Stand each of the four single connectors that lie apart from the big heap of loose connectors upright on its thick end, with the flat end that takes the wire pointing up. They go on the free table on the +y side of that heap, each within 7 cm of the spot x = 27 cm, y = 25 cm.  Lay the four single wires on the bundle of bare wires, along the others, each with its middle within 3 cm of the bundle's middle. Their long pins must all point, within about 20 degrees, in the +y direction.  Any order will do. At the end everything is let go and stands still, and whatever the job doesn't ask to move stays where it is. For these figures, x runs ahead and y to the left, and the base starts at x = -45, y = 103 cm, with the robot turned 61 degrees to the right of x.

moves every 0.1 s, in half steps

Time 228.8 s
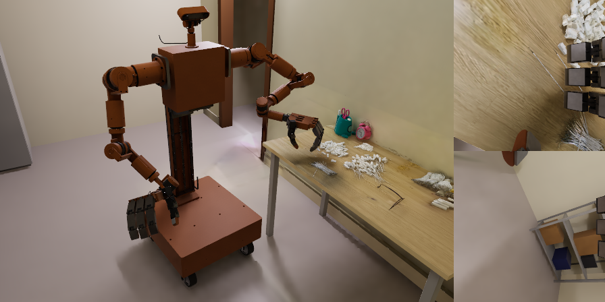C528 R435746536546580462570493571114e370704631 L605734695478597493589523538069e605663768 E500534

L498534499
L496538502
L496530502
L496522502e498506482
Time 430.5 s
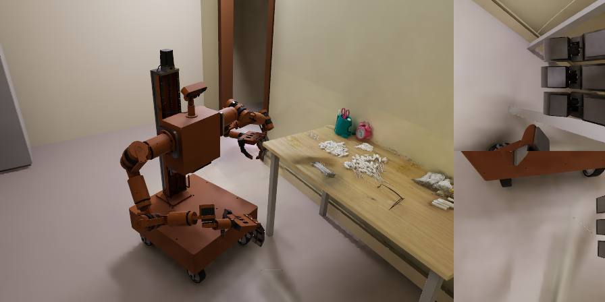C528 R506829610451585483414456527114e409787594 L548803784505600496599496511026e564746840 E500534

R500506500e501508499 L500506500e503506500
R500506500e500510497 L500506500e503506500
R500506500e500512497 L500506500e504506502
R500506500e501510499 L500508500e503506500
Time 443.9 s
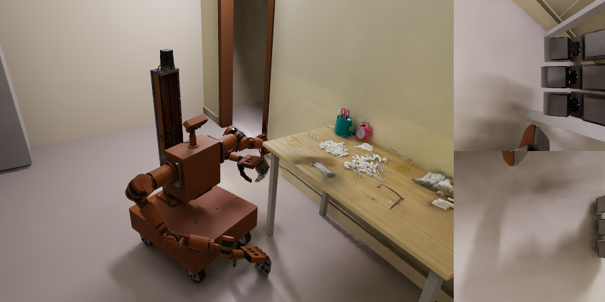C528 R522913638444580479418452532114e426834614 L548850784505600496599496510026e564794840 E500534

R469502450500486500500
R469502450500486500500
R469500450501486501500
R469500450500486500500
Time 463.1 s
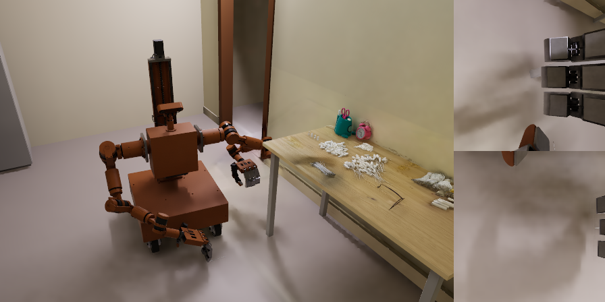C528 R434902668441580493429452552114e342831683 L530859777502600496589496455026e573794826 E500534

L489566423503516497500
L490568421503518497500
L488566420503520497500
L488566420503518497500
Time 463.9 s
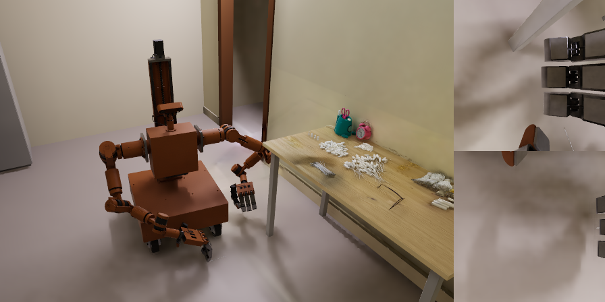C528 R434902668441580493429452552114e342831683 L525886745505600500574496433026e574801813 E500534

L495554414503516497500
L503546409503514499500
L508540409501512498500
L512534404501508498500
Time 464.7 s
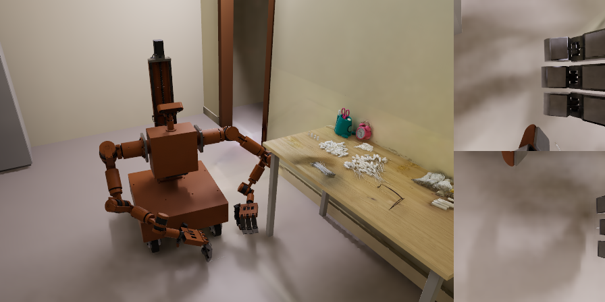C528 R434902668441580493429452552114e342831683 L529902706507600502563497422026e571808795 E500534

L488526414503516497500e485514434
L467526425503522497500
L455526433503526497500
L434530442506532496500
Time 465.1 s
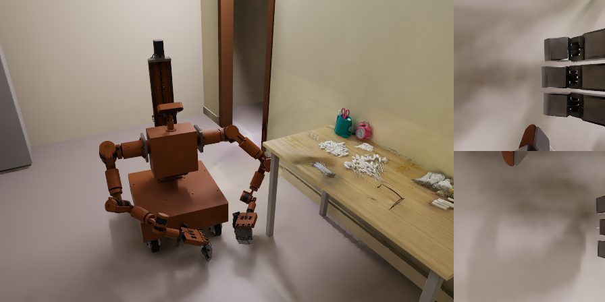C528 R434902668441580493429452552114e342831683 L521908691509600504549499413026e566811782 E500534

L424528447506536496500
L416530452506538496500
L415530454505536493500
L423526461504532495500
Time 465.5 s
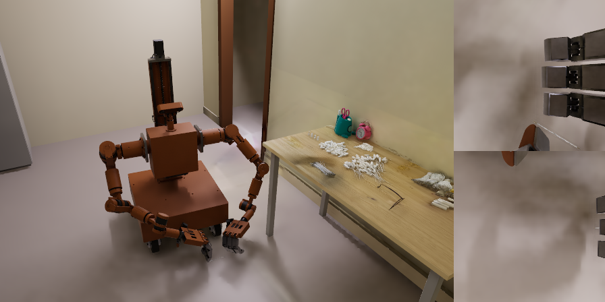C528 R434902668441580493429452552114e342831683 L504914682513599506525503403026e558814768 E500534

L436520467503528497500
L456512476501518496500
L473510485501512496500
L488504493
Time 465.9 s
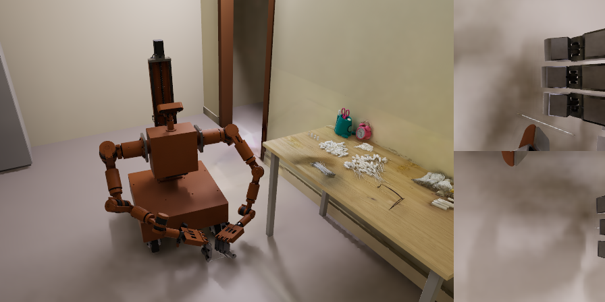C528 R434902668441580493429452552114e342831683 L496917678515599507513505401026e552816760 E500534

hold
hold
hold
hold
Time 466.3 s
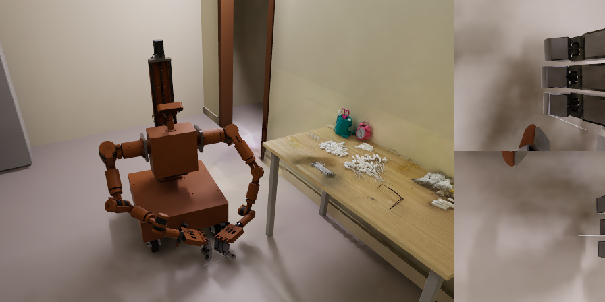C528 R434902668441580493429452552114e342831683 L496917677516599506512505401026e551816759 E500534

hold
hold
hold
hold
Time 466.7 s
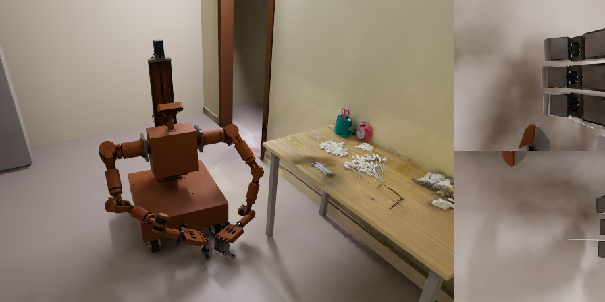C528 R434902668441580493429452552114e341831683 L496917677516599506512505401026e551816759 E500534

B503497500
B505493501
B507489500
B509485500
B509484500
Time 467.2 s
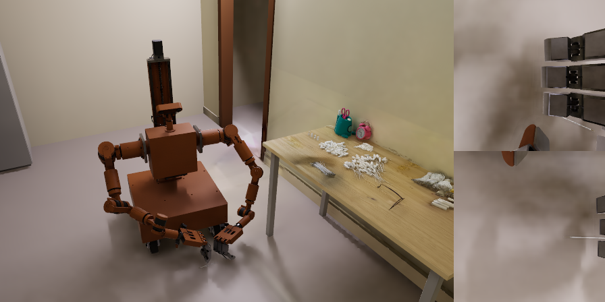C528 R432902665441580493429452552114e340831681 L494917675516599506512505401026e550816757 E500534

B509483500
B509483500
B509482500
B509482500
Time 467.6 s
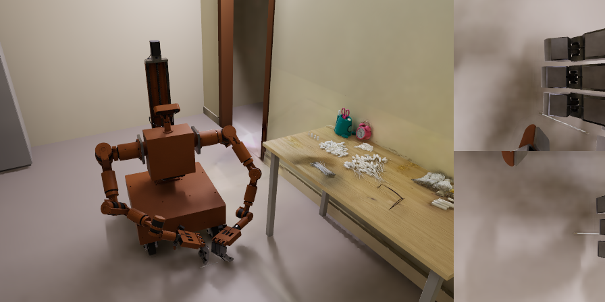C528 R429902661441580493429452552114e337831677 L491917671516599506512505401026e547816753 E500534

B509482500
B509482500
B508483500
B508483500
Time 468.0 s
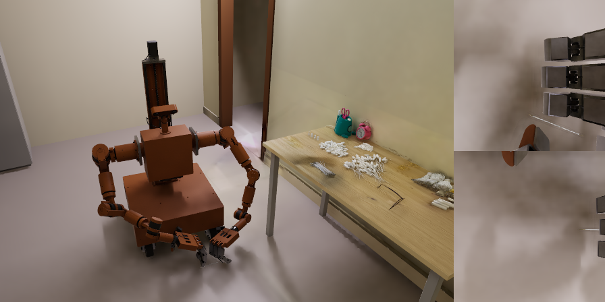C528 R426902657441580493429452552114e334831673 L488917667516599506512505401026e543816749 E500534

B508483500
B506487500
B504491500
B502495500
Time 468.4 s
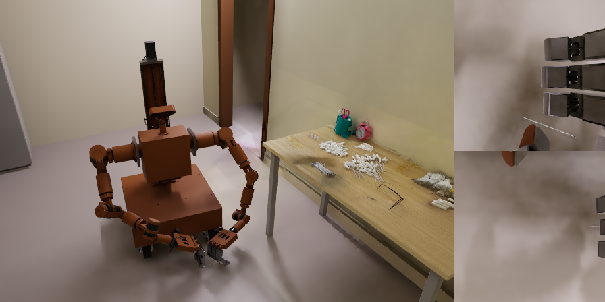C528 R423902655441580493429452552114e331831670 L485917665516599506512505401026e541816746 E500534

hold
hold
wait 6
R499510502500502500500
R497520501
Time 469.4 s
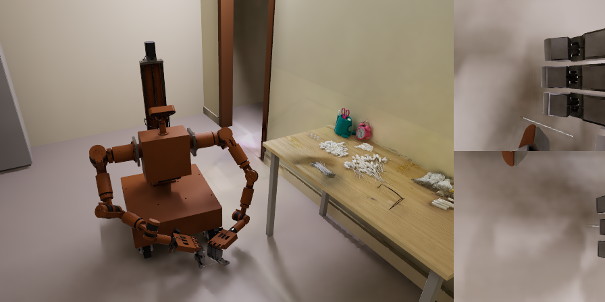C528 R423903655441580493430452552114e331832671 L485917664516599506512505401026e541816746 E500534

R497528503502502501500
R497532503
R497528503500502500500
R499522502
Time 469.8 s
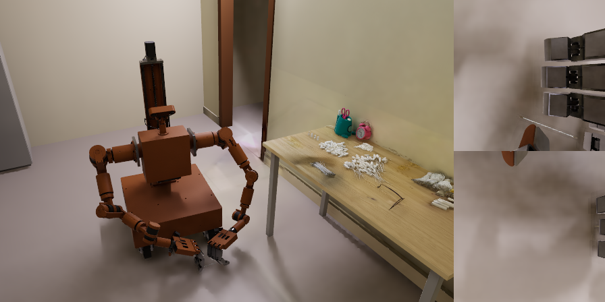C528 R422909655440580494430452553114e332832672 L485917664516599506512505401026e541816746 E500534

R499514502
R499504502
hold
hold
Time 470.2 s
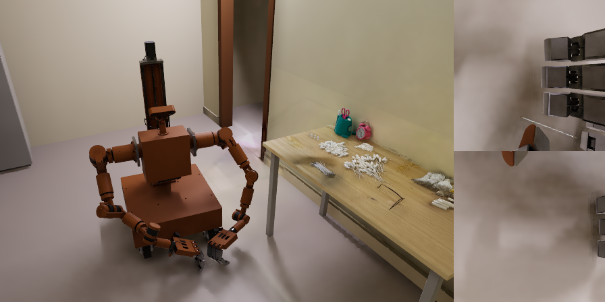C528 R422911655440580494431452553114e332832672 L485917664516599506512505401026e541816746 E500534

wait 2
R498506499
R496510499
R496510499
R497508501
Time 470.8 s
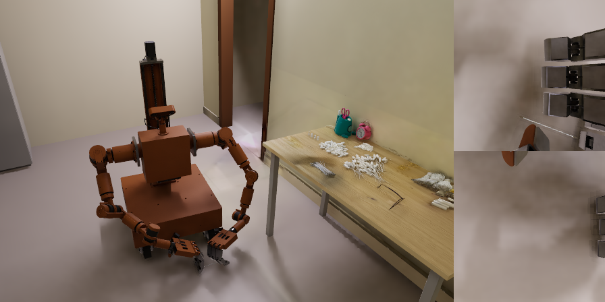C528 R422912655440580494431452553114e332832672 L485917664516599506512505401026e541816746 E500534

R499506502
R500504500
R500504500
R500504500
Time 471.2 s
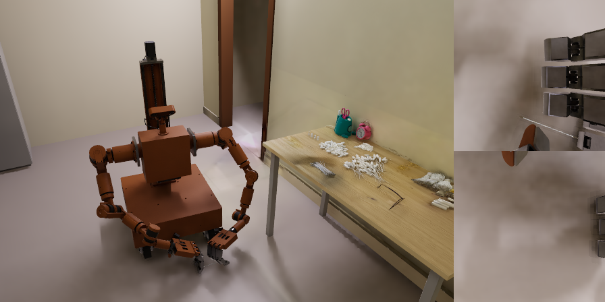C528 R422913655440580494431452553114e332832672 L485917664516599506512505401026e541816746 E500534

R500504500
R500504500
hold
hold
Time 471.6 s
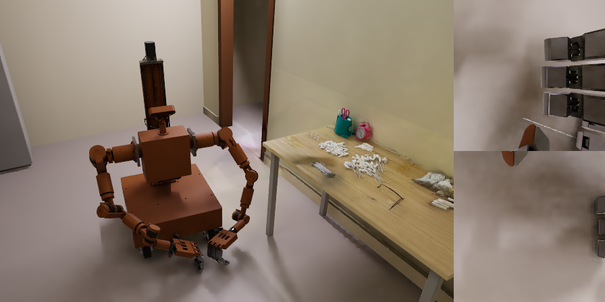C528 R422913655440580494430452553114e333832673 L485917664516599506512505401026e541816746 E500534

hold
hold
R498502499
hold
R498502499
hold
hold
R498502499
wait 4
R500498500
R502496501
R502498501
R504498501
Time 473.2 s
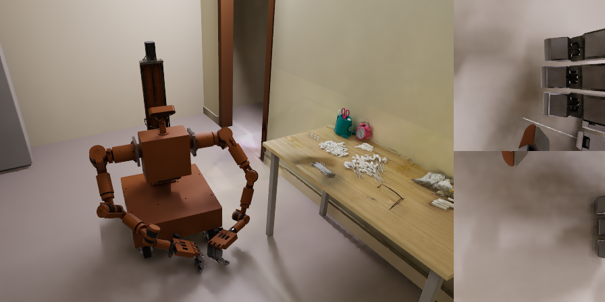C528 R422913655440580494430452553114e333832673 L485917664516599506512505401026e541816746 E500534

R504500501
R504502501
R502504501
hold
R498502499
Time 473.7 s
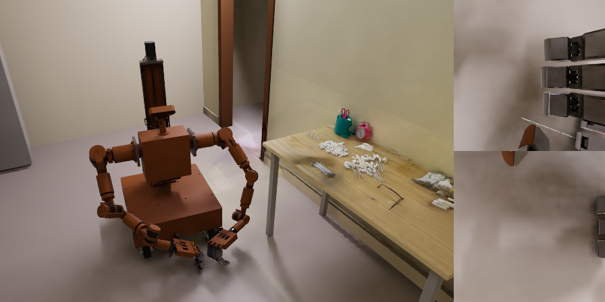C528 R422914656440580495430452553114e333832673 L485917664516599506512505401026e541816746 E500534

R498504499
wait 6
R498500499
hold
R498500499
R498500499
hold
hold
hold
hold
hold
R498498499
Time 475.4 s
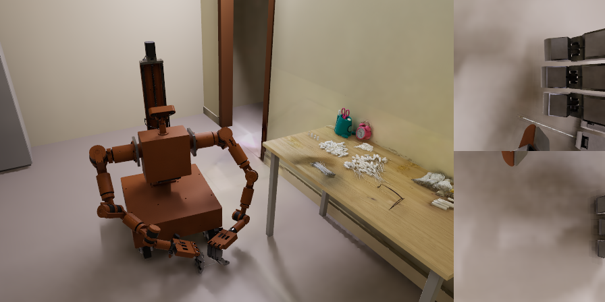C528 R422914655441580494430452553114e333832673 L485917664516599506512505401026e541816746 E500534

R500496500
R501496498
R498498499
R496500499
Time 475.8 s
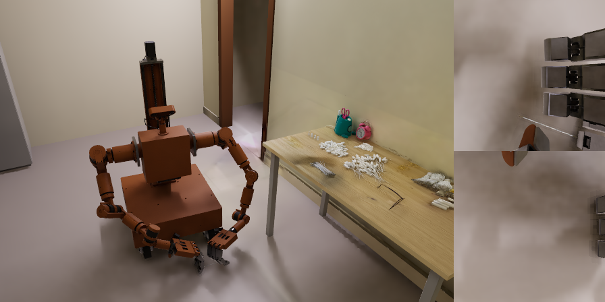C528 R422913655440580494430452553114e333832672 L485917664516599506512505401026e541816746 E500534

R498502499
R497504501
R500504500
R500504500
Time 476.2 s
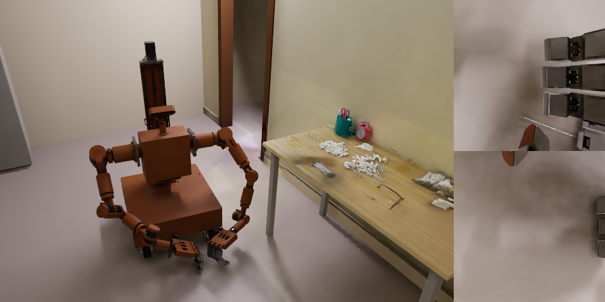C528 R421913655440580495430452553114e332832672 L485917664516599506512505401026e541816746 E500534

hold
hold
R498502499
hold
hold
R498502499
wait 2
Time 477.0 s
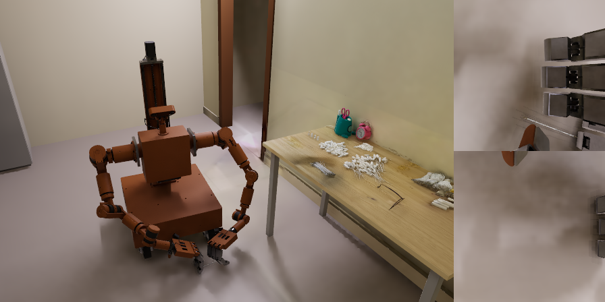C528 R421914655441580494430452553114e332833672 L485917664516599506512505401026e541816746 E500534

hold
hold
R498500499
hold
R496502499
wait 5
R498502499501502498500
hold
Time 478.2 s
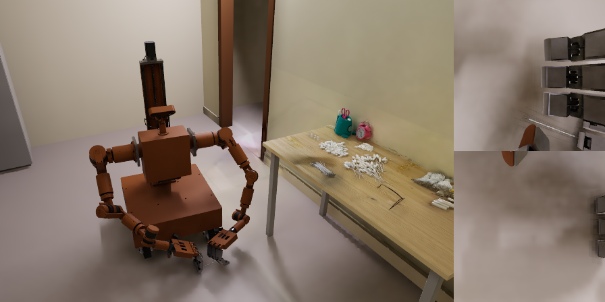C528 R420914655441581495430452553114e331833673 L485917664516599506512505401026e541816746 E500534

R498504499503500499500
R498504499501500496500
R496504499
R496504499501500496500
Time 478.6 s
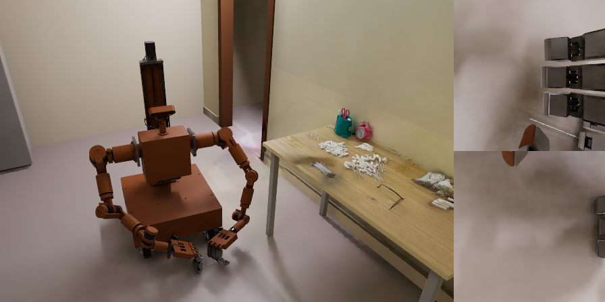C528 R420915654442582495429453553114e331833672 L485917664516599506512505401026e541816746 E500534

R498504499
R496504499503502497500
R498504499
R498504499501500496500
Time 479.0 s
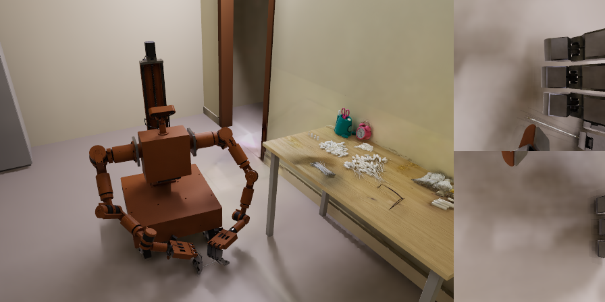C528 R420915654444583497428454552114e331833672 L485917664516599506512505401026e541816746 E500534

R498504499
R498504499501500496500
R499504497
R496504499501502496500
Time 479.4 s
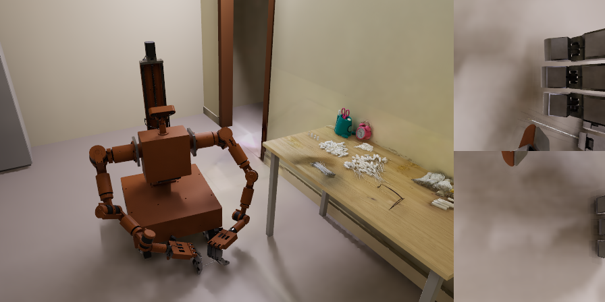C528 R419916654446584497427455552114e331833672 L485917664516599506512505401026e541816746 E500534

R498504499
R498504499501500496500
hold
hold
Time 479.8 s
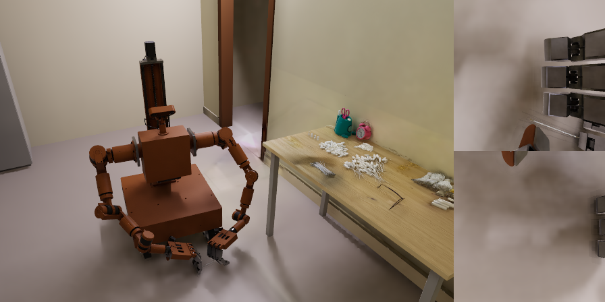C528 R419917654448585497426456552114e330833672 L485917664516599506512505401026e541816746 E500534

hold
hold
L489508500497498501500
L480514501
L470518501497500503500
